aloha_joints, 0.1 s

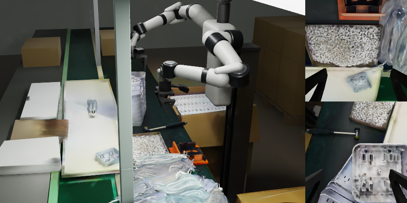R joints -42 80 -43 -119 14 0 -74, 378 -208 319, -13 45 -88, 95 30 1, 89. L joints -4 73 -7 -141 -24 -51 -92, 311 185 258, 0 0 -100, 0 100 0, 89. Camera 679 1745 944, -18 -91 -38, -98 20 0
[-0.076, 1.282, -0.121, -2.455, -0.418, -0.886, -1.605, 0.99, -0.725, 1.393, -0.756, -2.068, 0.250, 0.008, -1.287, 0.99]

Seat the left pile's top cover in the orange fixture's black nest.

[-0.076, 1.282, -0.121, -2.455, -0.418, -0.886, -1.605, 0.96, -0.726, 1.391, -0.754, -2.069, 0.249, 0.005, -1.292, 0.96]
